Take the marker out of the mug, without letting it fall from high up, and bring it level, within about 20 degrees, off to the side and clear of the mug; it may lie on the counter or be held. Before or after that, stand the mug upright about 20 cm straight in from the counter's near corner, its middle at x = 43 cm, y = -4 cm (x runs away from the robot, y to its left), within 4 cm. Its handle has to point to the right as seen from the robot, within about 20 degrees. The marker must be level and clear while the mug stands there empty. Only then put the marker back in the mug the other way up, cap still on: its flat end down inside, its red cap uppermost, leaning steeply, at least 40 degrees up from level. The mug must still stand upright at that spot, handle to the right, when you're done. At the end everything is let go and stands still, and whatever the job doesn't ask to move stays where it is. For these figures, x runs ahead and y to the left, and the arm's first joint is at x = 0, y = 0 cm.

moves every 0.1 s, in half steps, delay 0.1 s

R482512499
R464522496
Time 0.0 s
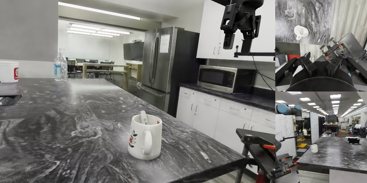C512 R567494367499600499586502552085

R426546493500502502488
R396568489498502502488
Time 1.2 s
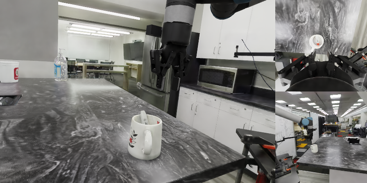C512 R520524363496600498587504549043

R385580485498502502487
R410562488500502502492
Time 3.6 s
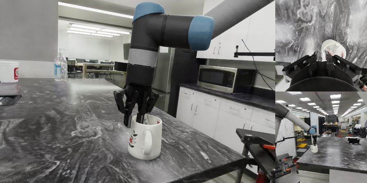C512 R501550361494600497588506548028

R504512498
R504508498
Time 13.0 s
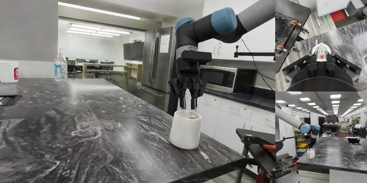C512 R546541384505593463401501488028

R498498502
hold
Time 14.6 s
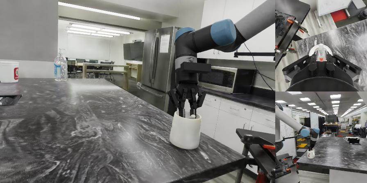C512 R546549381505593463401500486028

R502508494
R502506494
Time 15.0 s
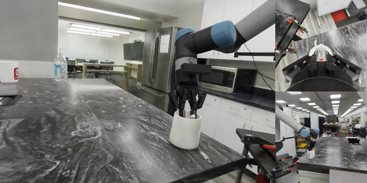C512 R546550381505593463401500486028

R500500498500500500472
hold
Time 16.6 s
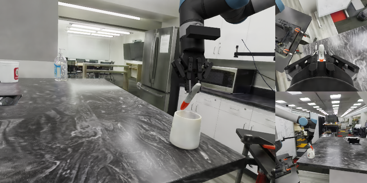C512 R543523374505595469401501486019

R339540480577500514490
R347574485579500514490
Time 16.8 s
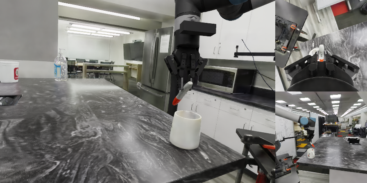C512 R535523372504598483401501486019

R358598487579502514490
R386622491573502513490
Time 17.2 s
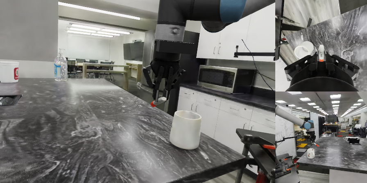C512 R518534371499599515401501486019

R450658498558500509490
R462648498550500508490
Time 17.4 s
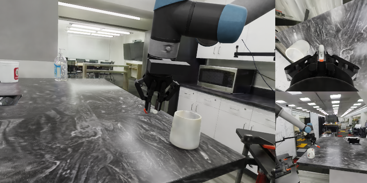C512 R514543371497596528401500486019

R470640499546500506490
R478612499536500506490
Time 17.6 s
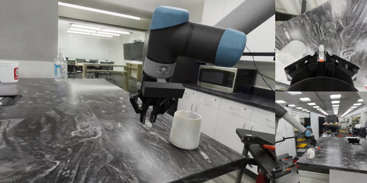C512 R510554370494591540401500486019

R484588499528500503490
R492558500518500503490
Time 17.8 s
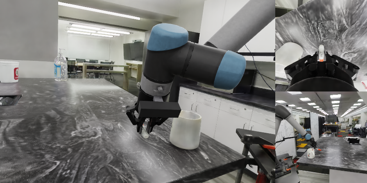C512 R509559370494589545401500486019

R496536502512500501490
R498520502506500500490
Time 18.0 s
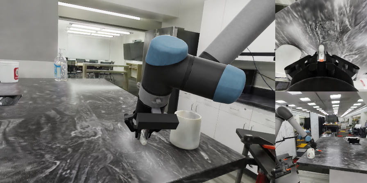C512 R509563370493587549401500486019

R500510502
R500506502
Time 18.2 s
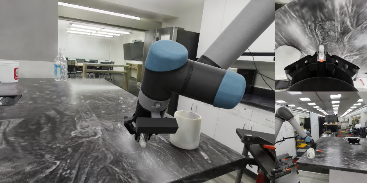C512 R508565370493586551401500486019

R500504502
hold
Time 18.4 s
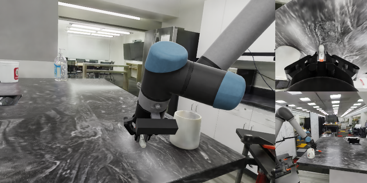C512 R508565370493586551401500486019

hold
hold
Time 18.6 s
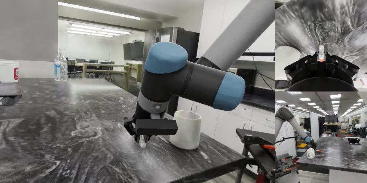C512 R508565370493586551401500486019

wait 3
R500508502
R500516502
R500522504
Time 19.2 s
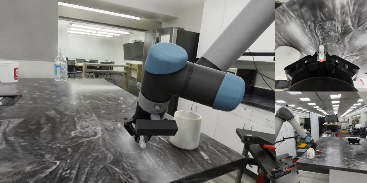C512 R508566370493586551401500486019

R500528504
R500522504
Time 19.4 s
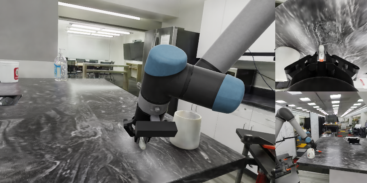C512 R508567371493586551401500486019

R500516502
R500510502
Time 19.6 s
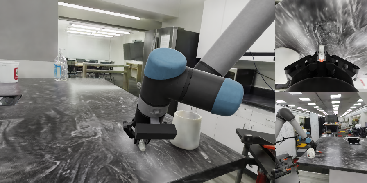C512 R508568371493586551401500486019

R500506502
R500504502500500500521
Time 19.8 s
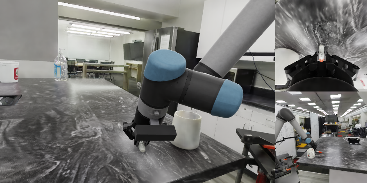C512 R508569371493586551401500486019

R500502502500500500521
R500500502500500500521
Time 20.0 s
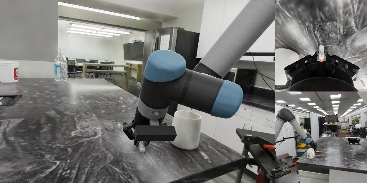C512 R508569371493586551401500486019

R500500500500500500521
R500500500500500500521
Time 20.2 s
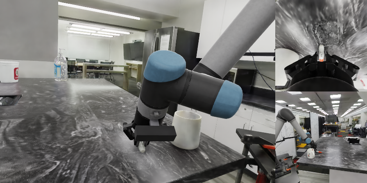C512 R508569371493586551401500486027

R500500500500500500506
hold
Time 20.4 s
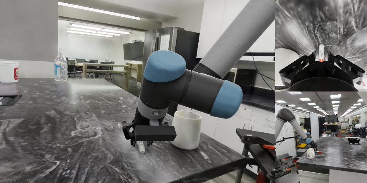C512 R508569371493586551401500486040

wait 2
R500482500490500500500
R500464500478500497500
R497458518456500494500
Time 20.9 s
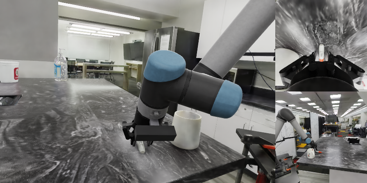C512 R508569371493586550401500486040

R494456536436500491500
R491464556416502490500
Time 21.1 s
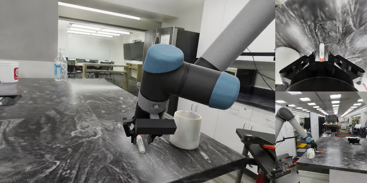C512 R509567372495590544401501486040

R489468572404502490500
R486472581396502489500
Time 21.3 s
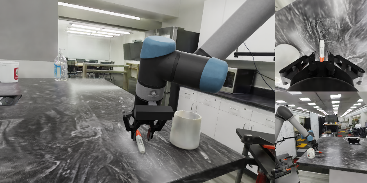C512 R508566374497596529401501486040

R486472587392502489500
R486472583400502489500
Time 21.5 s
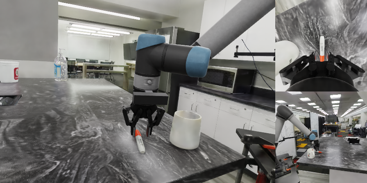C512 R508565379501600508401502486040

R486474577408502492500
R489478562428502493500
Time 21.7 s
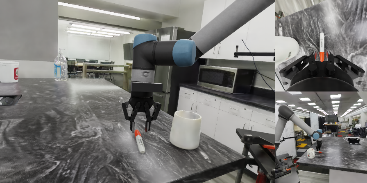C512 R507564384503599486401501486040

R492482548444502495500
R493486532464502496500
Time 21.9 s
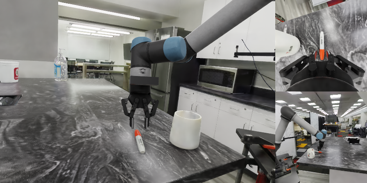C512 R506562388505595470401501486040

R495490520478502499500
R495494512488500499500
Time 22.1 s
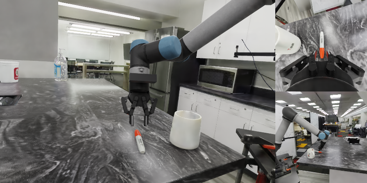C512 R506562390506592462401501487040

R498496506
R498496504
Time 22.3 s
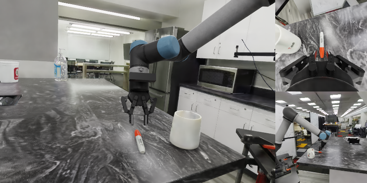C512 R506561391506591459401500487040

R498496502
R498496502
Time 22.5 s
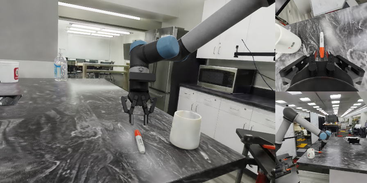C512 R506561391506591458401500487040

hold
hold
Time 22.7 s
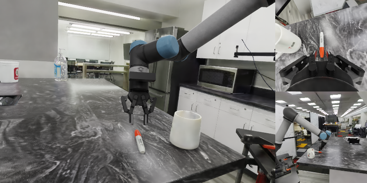C512 R506561391506590458401500487040

hold
hold
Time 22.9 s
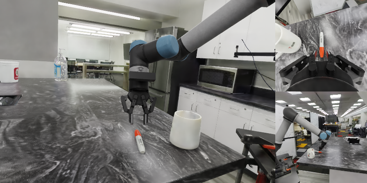C512 R506561391506590458401500487040

hold
R498516494
R498532490
R499544484
R501552478
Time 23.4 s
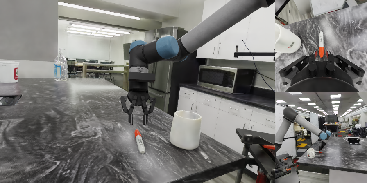C512 R506562391506591458401500487040

R503548476
R505544478
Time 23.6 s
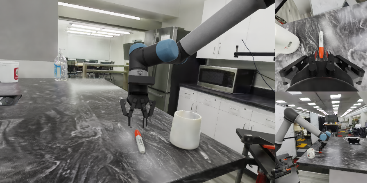C512 R505565390506591458401500487040

R505532482
R503522486
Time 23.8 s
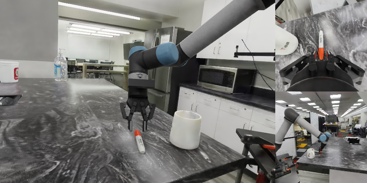C512 R506567389505591458401500487040

R502514490
R502510492
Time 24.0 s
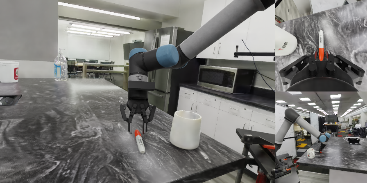C512 R506569389505591458401500487040

R502506494
R502506494
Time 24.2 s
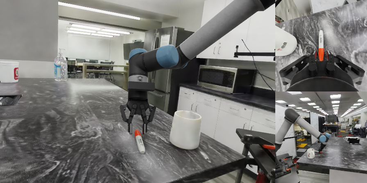C512 R506569389505591458401500487040

R502504494500500500460
R502502496500500500460
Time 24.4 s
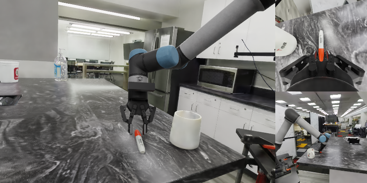C512 R506569388506591458401500487040

R500500498500500500460
hold
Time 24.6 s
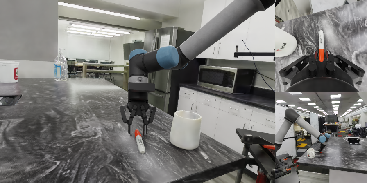C512 R506570388506591458401500487037

R500498500500500500467
R500498502500500500482
